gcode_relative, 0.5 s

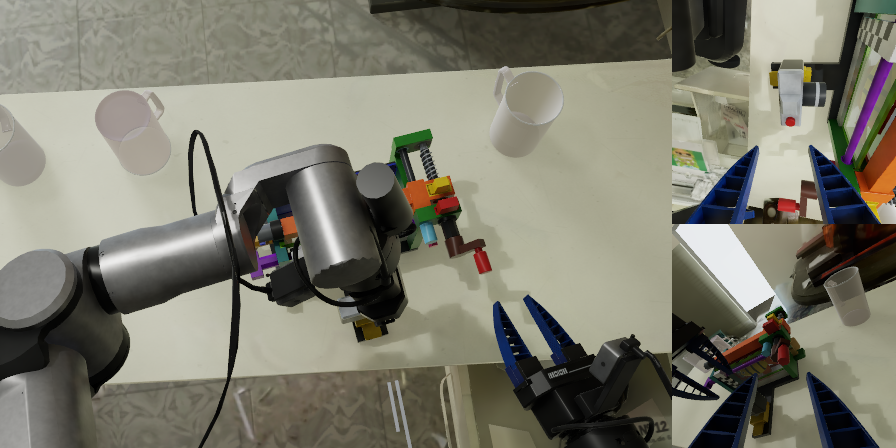R 313 -179 167, 88 43 -19, 27 -80 -54, 49. L 341 -27 155, -4 -24 -97, 95 28 -11, 49. Camera 138 31 1125, 28 1 -96, 2 -100 0

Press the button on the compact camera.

T1 G91 G1 X-1.1 Y-1.0 Z-0.1 A-0.1 B0.0 C-0.1 S49.6
T2 G91 G1 X-0.5 Y2.3 Z10.5 A0.0 B0.0 C0.0 S49.5
